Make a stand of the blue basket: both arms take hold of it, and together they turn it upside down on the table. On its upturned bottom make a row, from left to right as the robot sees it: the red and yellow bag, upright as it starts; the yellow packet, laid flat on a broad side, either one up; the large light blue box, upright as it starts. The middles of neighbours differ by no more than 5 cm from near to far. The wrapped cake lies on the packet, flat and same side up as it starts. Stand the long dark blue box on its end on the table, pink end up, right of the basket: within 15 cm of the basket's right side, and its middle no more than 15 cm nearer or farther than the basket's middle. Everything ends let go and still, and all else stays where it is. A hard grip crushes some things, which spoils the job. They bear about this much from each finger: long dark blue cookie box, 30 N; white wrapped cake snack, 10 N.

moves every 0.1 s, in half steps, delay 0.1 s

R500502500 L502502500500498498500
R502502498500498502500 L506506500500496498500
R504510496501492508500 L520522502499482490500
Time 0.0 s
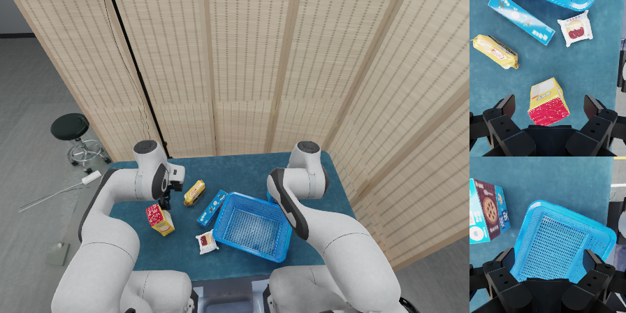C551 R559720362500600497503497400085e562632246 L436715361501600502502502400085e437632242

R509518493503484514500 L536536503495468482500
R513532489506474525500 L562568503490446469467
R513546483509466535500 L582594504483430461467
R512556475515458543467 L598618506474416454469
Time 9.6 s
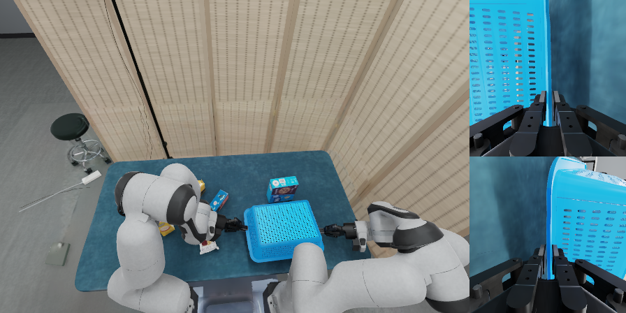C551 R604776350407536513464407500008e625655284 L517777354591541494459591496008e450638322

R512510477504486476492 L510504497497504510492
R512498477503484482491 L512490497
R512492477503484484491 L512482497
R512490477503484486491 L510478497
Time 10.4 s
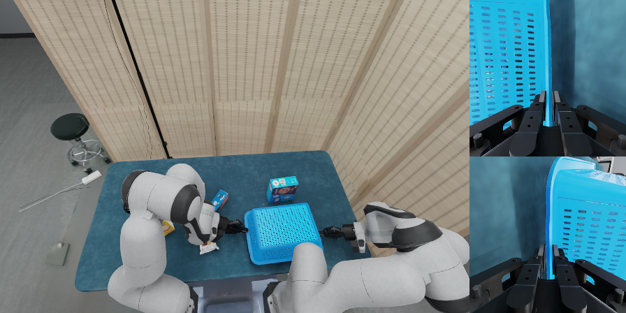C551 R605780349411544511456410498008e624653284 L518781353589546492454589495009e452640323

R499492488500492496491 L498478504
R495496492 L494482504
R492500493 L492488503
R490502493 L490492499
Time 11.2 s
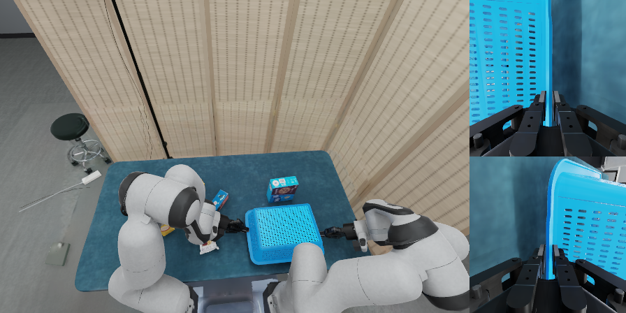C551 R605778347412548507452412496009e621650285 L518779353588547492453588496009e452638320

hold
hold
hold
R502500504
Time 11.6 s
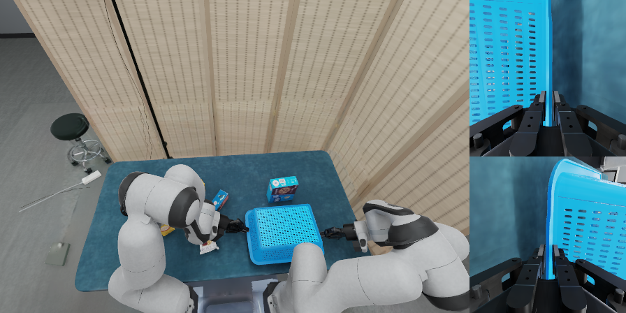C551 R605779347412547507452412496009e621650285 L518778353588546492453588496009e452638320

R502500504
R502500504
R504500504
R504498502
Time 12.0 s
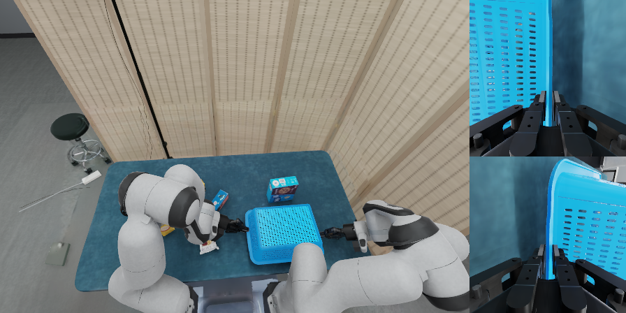C551 R605779347412547507453412496009e621651285 L518778353588546492453588496009e452638320

R504498502
hold
hold
hold
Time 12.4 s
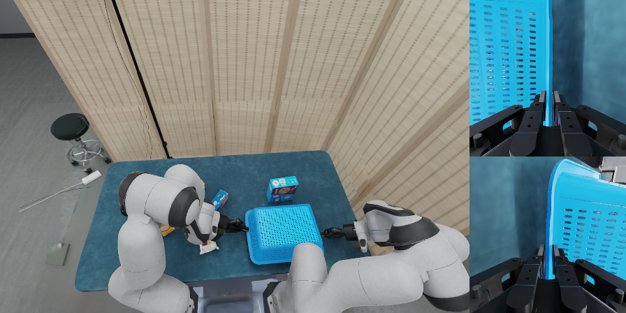C551 R605779347411546507454411496009e622651285 L518778353589546492454589496009e452638320

hold
R502502502 L500506500
R502504502 L500508500
R502512502 L500518500
R502522502 L500526500
R502530502 L502534500
R504536502 L502540502
R504532504 L504538504
R504526506 L504532504
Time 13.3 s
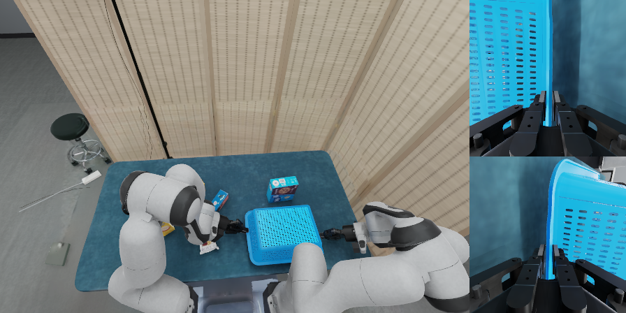C551 R605781346411545507455411496009e624653285 L518780352588546491453588495009e452639322

R503518508 L504524504
R503514508 L504518504
R503510508500500496514 L504514504504500500514
R504510506500500496509 L502514502504500500509
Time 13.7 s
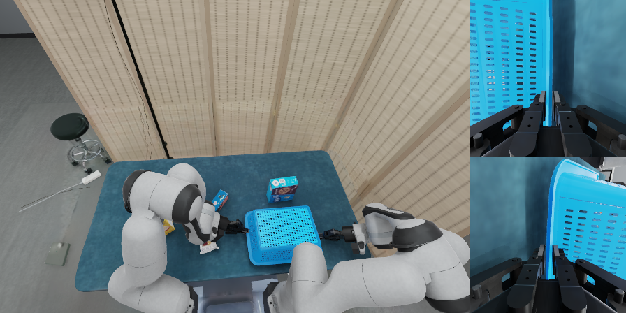C551 R605783346411544508455411496009e625655284 L518782353588546491453588495009e453641324

R504510506500500496509 L502512502504500500509
R504508506 L502510500
R502504504 L502508498
L502504496
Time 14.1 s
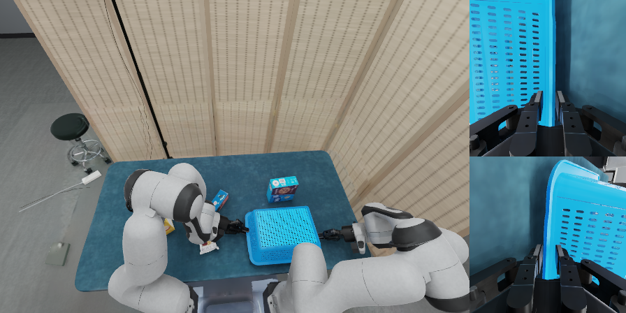C551 R605784347412546507453412495018e625655285 L518784354588546492454588495018e453641325

L502500496
L502498496
L502496498
R500498504
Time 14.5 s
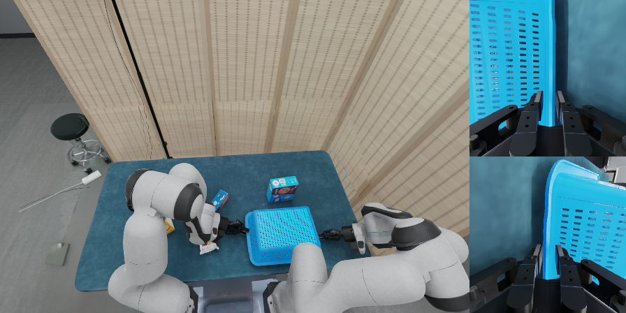C551 R606784347412546507453412496018e625655285 L518784353588546492454589496018e453642326

R498496504
R498496504
R504494502 L494494500
R510490503 L488492501
R528482500 L470482502
R546472500 L450472504
R558464497e502500480 L436462503
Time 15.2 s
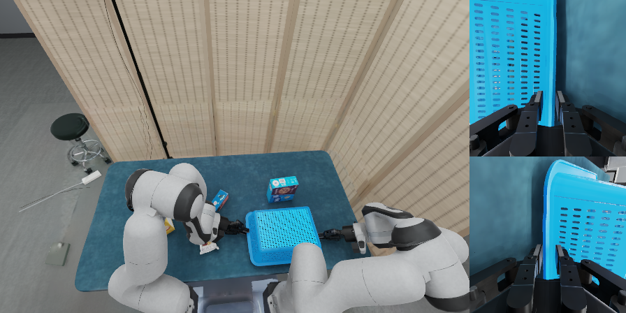C551 R608783347412546508453412495018e625655285 L517784354588546493454589496018e452641325

R563462493e502500476 L424456498
R549470490 L435456489
R535478489 L449458482494502500500
R519488487 L461450481496504502500
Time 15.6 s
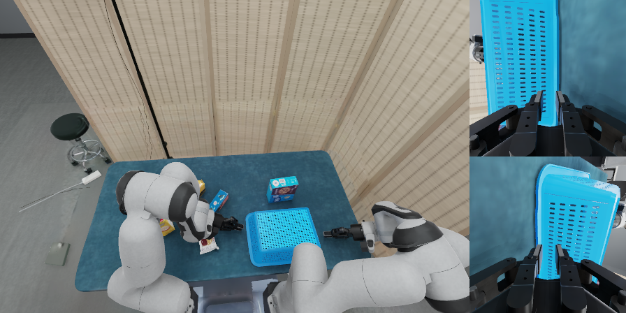C551 R615779347412546510454411494018e625655284 L510780357588547495453588498018e449638322

R507494489 L465442481498504504500
R503496490 L448418498509504511500
R503496488 L429398514519504518500
R503496488 L397390538532502529540
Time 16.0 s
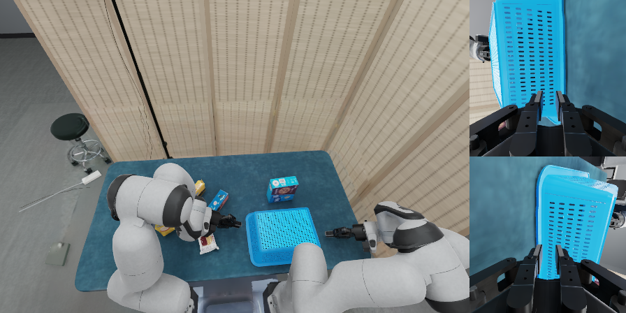C551 R616779348412545510454411494018e625655283 L506773360587549497451587503018e446633313

R503496488 L376388552541502537540
R503496492 L357410563549504546540
R502498494 L350434567552506550540
L350464567550508554533
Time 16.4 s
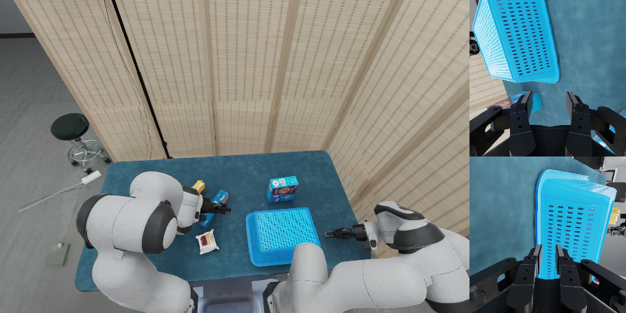C551 R616778346412546508454412495018e625655283 L491761372577564509436574521048e441627298

L350486568550512556522
L352504571548516558510
L352512577543520562500
L361516581539520561500
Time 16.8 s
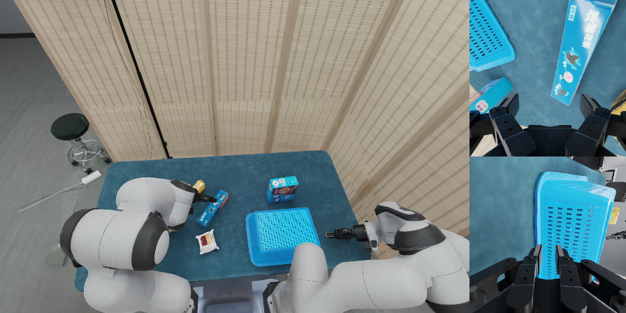C551 R616778346412546508454411496018e625655282 L470757384556578527419544540076e438625290

L369520586534520559500
L390528576524518550500
L409532565517514541500
L436532547510510529500
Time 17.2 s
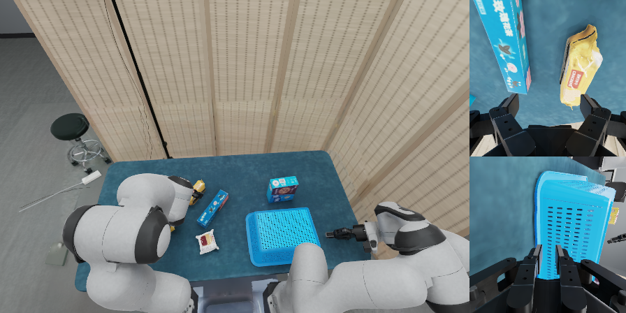C551 R616778346411546508454411496018e625655282 L453758395535585540415511552076e439626293

L455526533505506518500
L472518520501502510500
L479512512
L483508509
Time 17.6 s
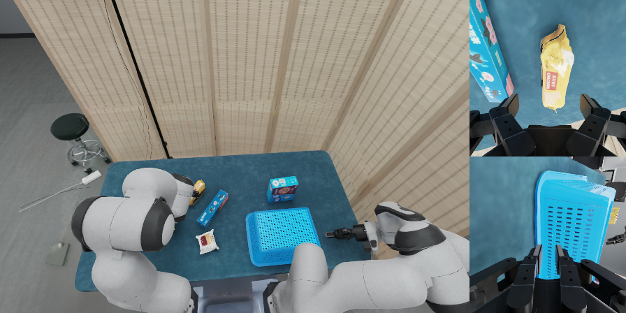C551 R616778346411546508454411496018e625655282 L447760400528587541416501555076e439627299

L485508507
L486508505
L486508505
L488508505
L492506505
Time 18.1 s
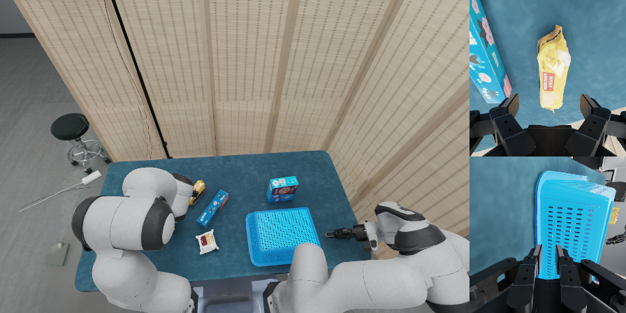C551 R616778346411546508454411496018e625655282 L446761400527587541416500555076e439627300

L498504504
hold
hold
hold
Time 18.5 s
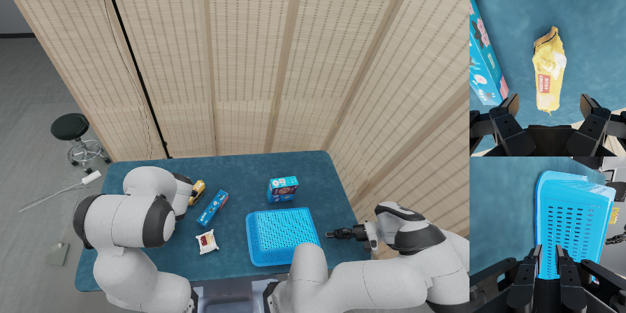C551 R616778346411546508454411496018e625655282 L445761401527587541416500555076e439627301

L502498498
L502498498
L502498498
L502498498
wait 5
R500496500 L500498498500502500500
R500494500
R496476506502498496500 L504504504500506500500
R493458510507496492500 L505510508500508498500
R476424528520488481500 L511530519500510498500
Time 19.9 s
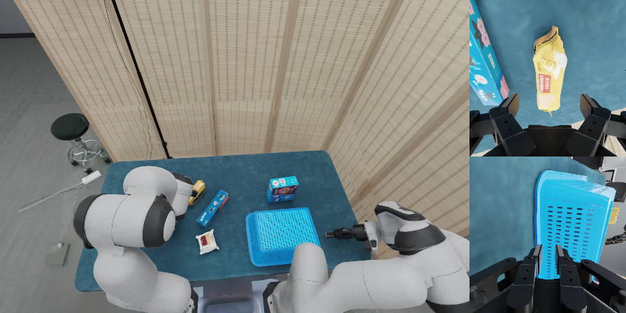C551 R616777347411546508454412495018e624654282 L446761401527587541417500556076e439628302

R463394539530482472500 L516550527500508498500
R437368557545470457540 L519568536
R416356568555462444540 L523580540
R400364570557450432540e197334581 L523570538
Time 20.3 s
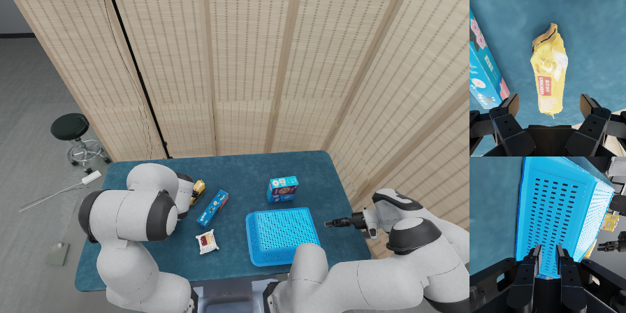C551 R612764357415553507447419474025e615646284 L447766403529587541419499559076e440629306

R403390555549450432540e143366620 L520556532
R424436526535458439540e163412626 L516534523
R430468525531452434530e145466633 L511518517
R431478537536444431518 L509506511
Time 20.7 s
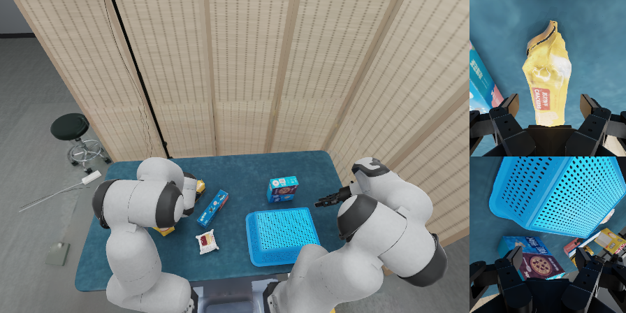C551 R598744372430571507441447439072e581628293 L449773406529587539420500560076e442633315

R423484562540432427506 L510502507
R418490578540424425500 L508504507
R417502586536418425500 L508504505500498498460
R421512588534416428500 L506504504500498498460
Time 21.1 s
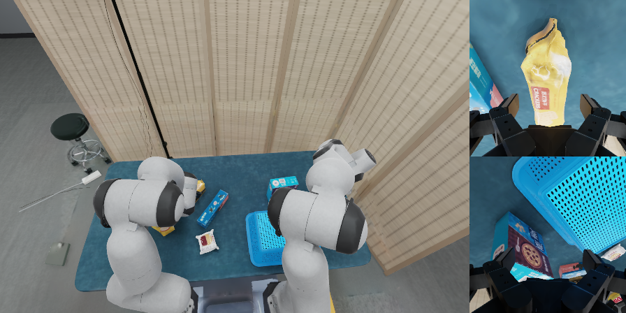C551 R582740386459591500461483410084e542630302 L449773407530587540419500559074e442633315

R429518587525418436500 L504504504500498500460
R437518585519420441500 L498506504500498500460
R459516567510432451500 L496504504500500500460
R478512552505444458500 L494506502500500500466
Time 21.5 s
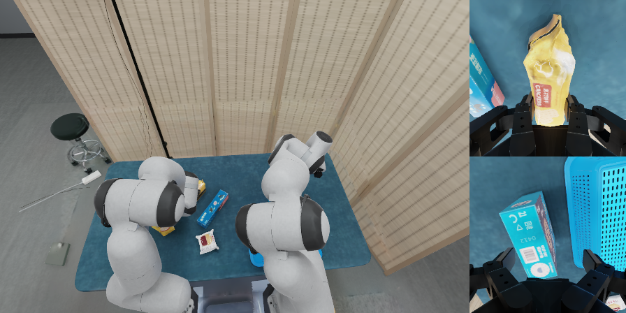C551 R568741399484599501495500400084e527634301 L451773407530587540419501559033e442633315

R500510530500462470500 L494504500500500500469
R517510513500476478500 L496502500500500502469
R532512503499488486500 L496488500500500502469
R537512495499494490500 L496474500
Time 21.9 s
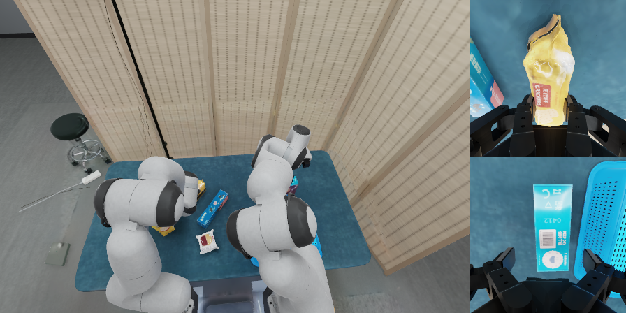C551 R562741405496600501516501401084e522637301 L450773407530586540419501559032e442633315

R537514493499498490500 L502444496500506502490
R533514493499500492500 L513412491500510502490
R531514492499500492500 L540374475500526500490
R527512492499500492500 L564346453502540500490
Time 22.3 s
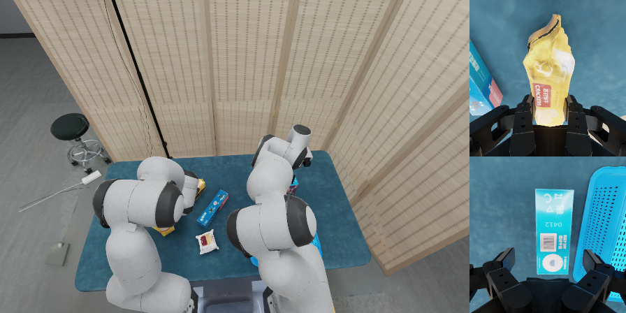C551 R564742405497600501517501401084e521637302 L451768410529588538422498563032e441632311

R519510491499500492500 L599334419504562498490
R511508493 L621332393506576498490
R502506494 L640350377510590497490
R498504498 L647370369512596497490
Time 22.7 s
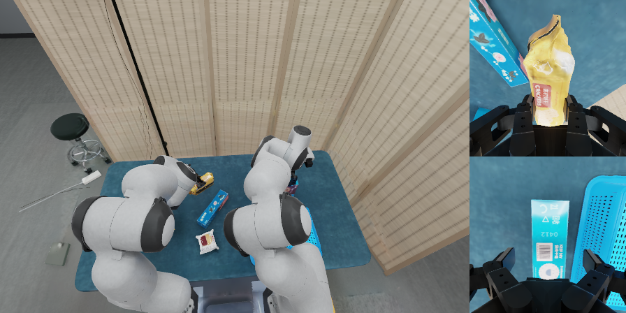C551 R567743405500600500517500401084e519639303 L464749406541586531444497583032e439626297

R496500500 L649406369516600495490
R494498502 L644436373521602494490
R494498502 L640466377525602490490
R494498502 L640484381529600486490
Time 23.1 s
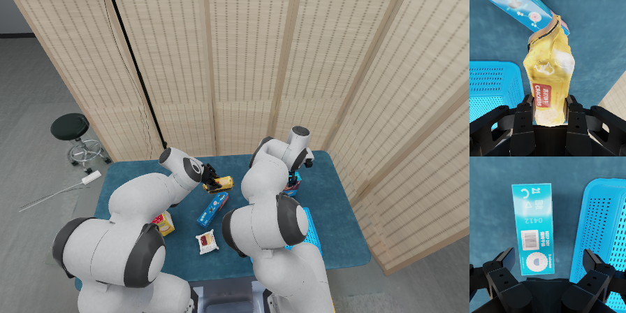C551 R567743404502600499517499401084e518640303 L490734390558581512498487599032e438624283

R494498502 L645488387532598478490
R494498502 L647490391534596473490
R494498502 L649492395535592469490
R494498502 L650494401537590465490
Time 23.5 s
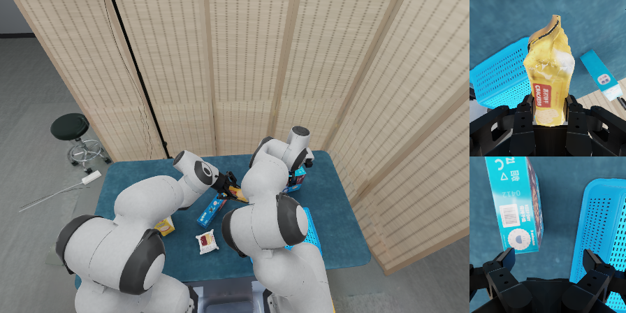C551 R568743404502600499517499401084e518640303 L509733377568574496538469587032e439624283

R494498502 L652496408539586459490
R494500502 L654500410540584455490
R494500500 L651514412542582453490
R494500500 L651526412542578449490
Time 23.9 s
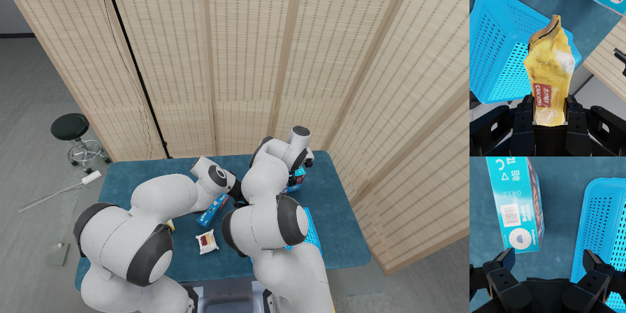C551 R567743405501600500516500401084e518639302 L534733363577559477562438549032e445626291

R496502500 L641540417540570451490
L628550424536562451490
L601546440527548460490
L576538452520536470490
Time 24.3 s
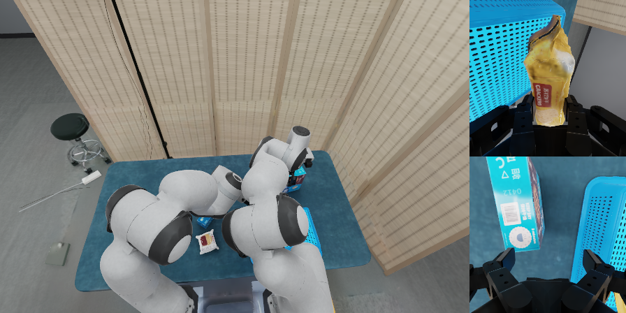C551 R567743404501600500517500401084e518639302 L551740353580547464555418517032e453629301

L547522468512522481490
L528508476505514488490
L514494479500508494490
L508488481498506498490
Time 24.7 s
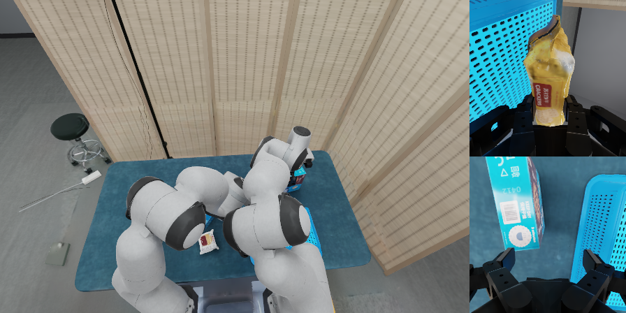C551 R566743404500600500517500401084e519639302 L559747351581542459548412504032e459634310

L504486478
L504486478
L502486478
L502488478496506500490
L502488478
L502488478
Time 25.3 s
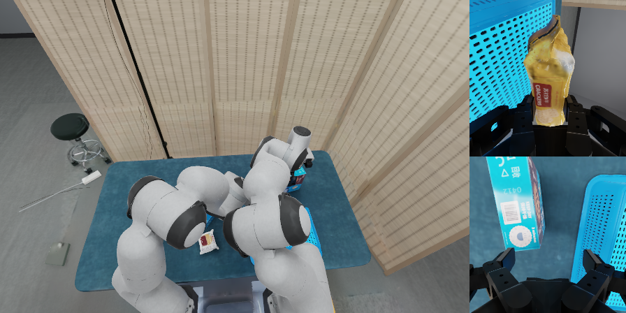C551 R566743405500600500517500401084e519639302 L559746351581541459547412504032e459634310

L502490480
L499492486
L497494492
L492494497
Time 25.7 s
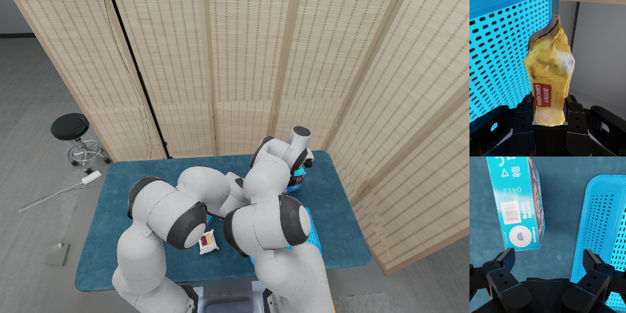C551 R566743405500600500517500401084e519639302 L560746348581540456546411504032e459634310

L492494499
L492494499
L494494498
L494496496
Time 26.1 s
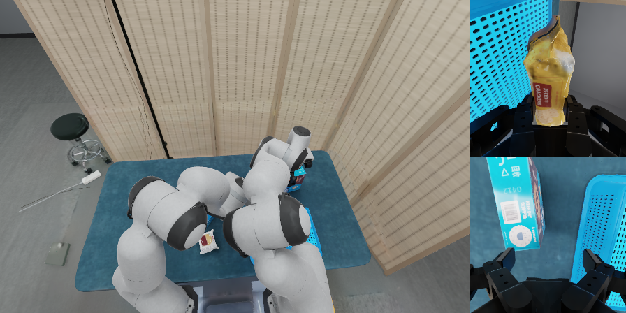C551 R566743405500600500517500401084e519639302 L560745349581540457546412505032e459634310

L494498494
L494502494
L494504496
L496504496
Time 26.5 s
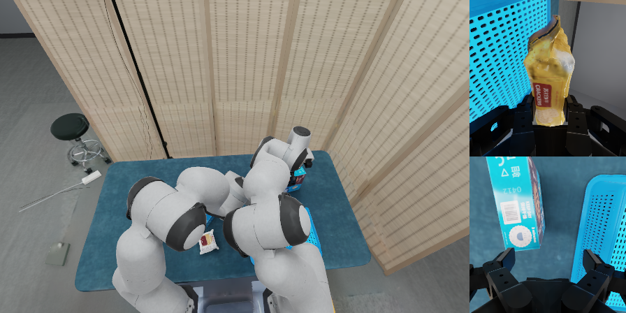C551 R566743404500600500517500401084e519639302 L560744349580541456547412504032e459634309

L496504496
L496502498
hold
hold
